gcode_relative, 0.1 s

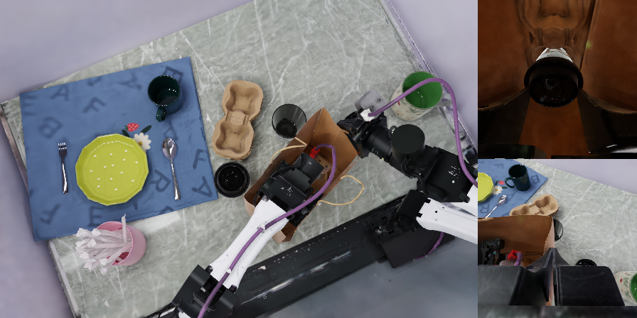R 246 -180 304, 86 34 -38, 37 -93 0, 3. L 161 -11 128, 10 -22 -97, -91 -41 0, 73. Camera 66 139 1309, 20 -8 -98, -42 -91 -1

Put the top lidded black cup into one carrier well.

T1 G91 G1 X0.0 Y0.0 Z0.0 A0.0 B0.0 C0.0 S1.6
T2 G91 G1 X0.0 Y0.0 Z0.0 A0.0 B0.0 C0.0 S70.2
